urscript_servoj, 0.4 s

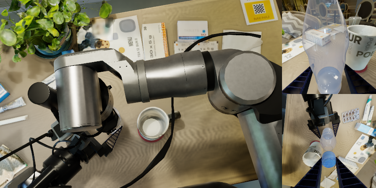R joints -103 -19 74 -84 -90 90 -115, 325 72 249, 0 0 -100, 91 41 0, 33. L joints -16 50 -65 -84 32 -33 88, 325 69 78, 57 -80 -18, -82 -58 0, 70. Camera 181 6 1040, 21 -4 -98, -18 -98 0
servoj([-1.7954, -0.3280, 1.2834, -1.4588, -1.5646, 1.5660, -2.0143]) # right
rq_move(174) # right
servoj([-0.2841, 0.8669, -1.1363, -1.4733, 0.5555, -0.5698, 1.5365]) # left
rq_move(82) # left

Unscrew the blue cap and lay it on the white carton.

servoj([-1.7025, -0.4698, 1.2973, -1.4769, -1.5182, 1.4941, -1.8016]) # right
rq_move(255) # right
servoj([-0.2460, 0.9310, -1.1390, -1.5054, 0.5496, -0.6212, 1.5336]) # left
rq_move(0) # left
